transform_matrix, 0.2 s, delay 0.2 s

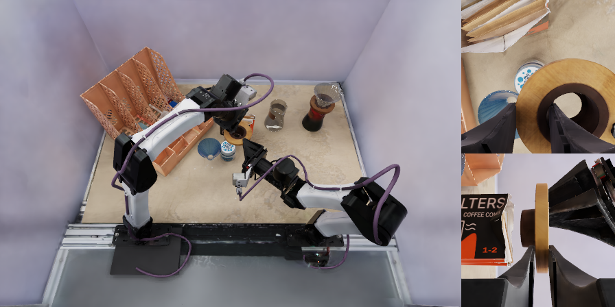R 274 -52 203, 64 77 -4, 5 0 100, 12. L 347 -7 210, 42 -38 -82, -67 -74 0, 31. Camera -187 4 955, 49 -1 -87, 0 -100 1
right matrix: -0.770 0.054 0.636 0.274 0.637 0.001 0.771 -0.052 0.041 0.999 -0.035 0.203; gripper: 0.012
left matrix: 0.611 -0.671 0.420 0.347 -0.551 -0.741 -0.382 -0.007 0.568 0.002 -0.823 0.210; gripper: 0.031

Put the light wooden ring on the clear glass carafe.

right matrix: -0.770 0.053 0.636 0.275 0.637 -0.002 0.771 -0.052 0.042 0.999 -0.033 0.204; gripper: 0.000
left matrix: 0.609 -0.671 0.423 0.347 -0.548 -0.741 -0.388 -0.007 0.574 0.004 -0.819 0.210; gripper: 0.045
